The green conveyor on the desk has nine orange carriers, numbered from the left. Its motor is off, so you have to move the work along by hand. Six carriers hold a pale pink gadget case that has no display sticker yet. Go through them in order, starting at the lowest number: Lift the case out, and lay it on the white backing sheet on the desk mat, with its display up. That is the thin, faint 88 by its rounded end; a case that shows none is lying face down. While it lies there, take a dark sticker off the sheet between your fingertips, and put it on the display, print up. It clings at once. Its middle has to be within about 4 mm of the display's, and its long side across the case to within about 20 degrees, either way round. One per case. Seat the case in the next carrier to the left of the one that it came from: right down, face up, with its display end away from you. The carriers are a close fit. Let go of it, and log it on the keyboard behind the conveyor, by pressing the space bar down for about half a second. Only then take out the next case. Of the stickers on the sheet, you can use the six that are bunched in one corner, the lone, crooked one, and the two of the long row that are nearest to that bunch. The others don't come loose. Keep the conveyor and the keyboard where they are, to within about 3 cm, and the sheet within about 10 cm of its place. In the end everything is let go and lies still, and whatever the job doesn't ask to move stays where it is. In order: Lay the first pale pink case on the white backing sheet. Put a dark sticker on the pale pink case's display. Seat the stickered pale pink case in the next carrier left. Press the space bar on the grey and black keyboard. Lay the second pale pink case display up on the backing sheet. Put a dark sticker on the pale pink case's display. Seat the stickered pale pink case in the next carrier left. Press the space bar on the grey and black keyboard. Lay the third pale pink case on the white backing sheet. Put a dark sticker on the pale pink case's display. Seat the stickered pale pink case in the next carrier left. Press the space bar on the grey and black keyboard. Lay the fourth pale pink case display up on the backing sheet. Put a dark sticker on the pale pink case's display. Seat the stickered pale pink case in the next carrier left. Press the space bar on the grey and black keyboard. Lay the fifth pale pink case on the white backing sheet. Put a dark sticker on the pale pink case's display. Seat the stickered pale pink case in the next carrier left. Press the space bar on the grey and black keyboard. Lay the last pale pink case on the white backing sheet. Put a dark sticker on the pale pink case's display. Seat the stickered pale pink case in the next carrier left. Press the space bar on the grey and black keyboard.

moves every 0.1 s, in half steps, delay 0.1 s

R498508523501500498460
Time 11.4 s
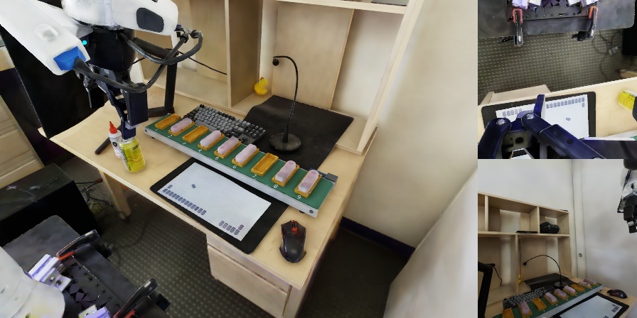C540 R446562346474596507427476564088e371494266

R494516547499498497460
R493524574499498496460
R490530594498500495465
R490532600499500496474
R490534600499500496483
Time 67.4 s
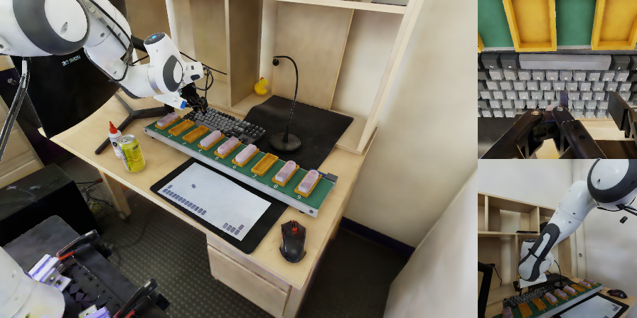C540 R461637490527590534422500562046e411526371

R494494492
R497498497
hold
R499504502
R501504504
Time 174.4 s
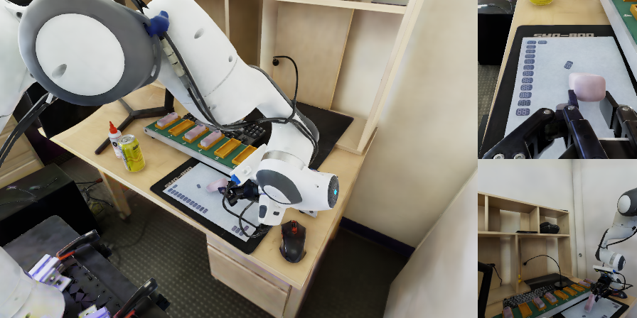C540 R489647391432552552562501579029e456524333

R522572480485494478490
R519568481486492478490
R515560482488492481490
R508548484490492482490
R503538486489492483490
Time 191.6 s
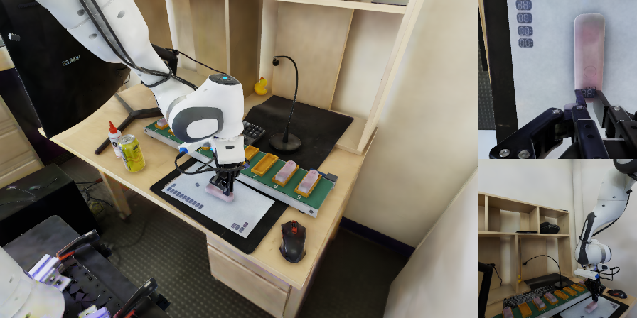C540 R491649389499600499558501582016e419502346

R506508506
R504502506
R504498508
R504496508
R502500505
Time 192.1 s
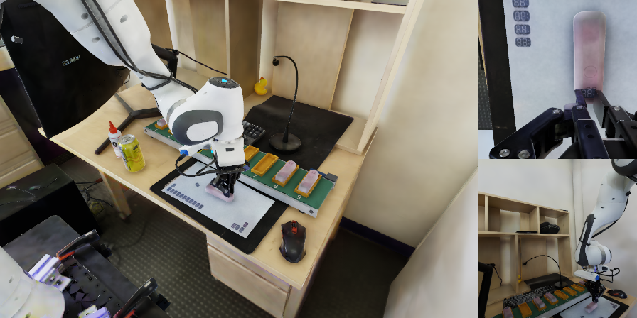C540 R492650389500600499558500582016e420503347

R501506503
R500510500
R500512500
R500508500
R500506500
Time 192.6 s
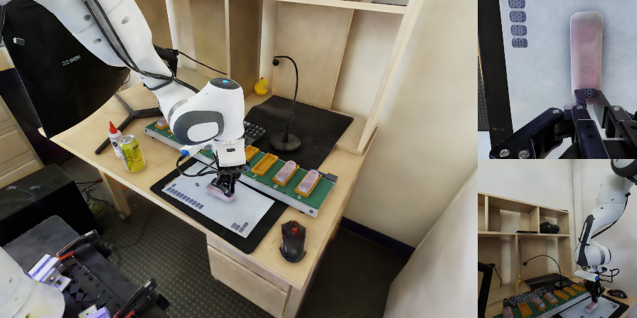C540 R492651390500600500558500582016e420504348

R500506500
R498506499
R498504499
R499504497
R499504497
R498504499
R498504499
R499504497
R499504497
R499504497
R499500497500500500530
R499498497500500500530
R498494499500500500530
R500490500501500498521
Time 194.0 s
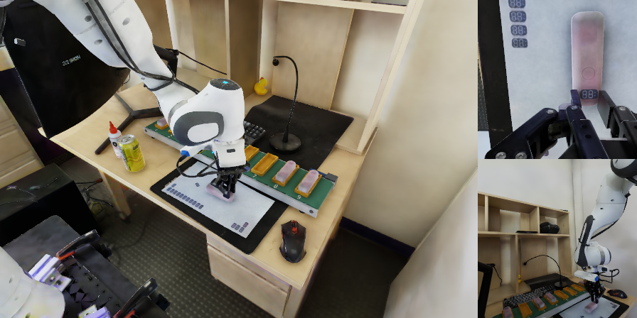C540 R492652389499600499558501582034e420504348

R485484512501496498512
R471482522503492499500
R472482520501492498500
R466484520501492498500
R467484516500492500500
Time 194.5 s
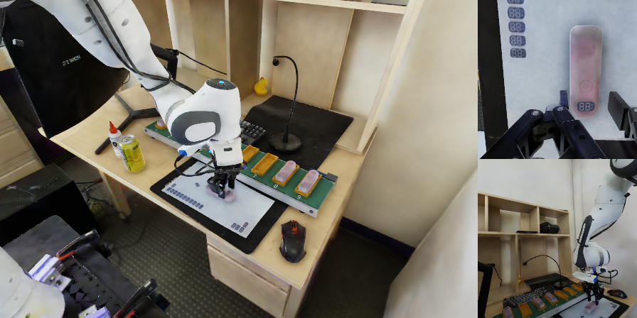C540 R489652393500600500555500584046e420504349

R466486512500494500500
R475486504
R482490498
R487494495
R489498494
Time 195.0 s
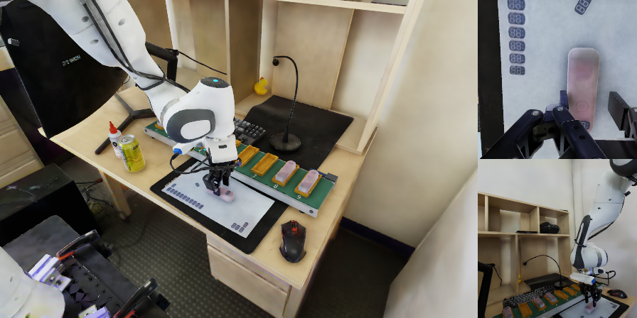C540 R485653395499600500552501585046e418504350

R491502495
R494506494
R494506494
R496500494
R497494497
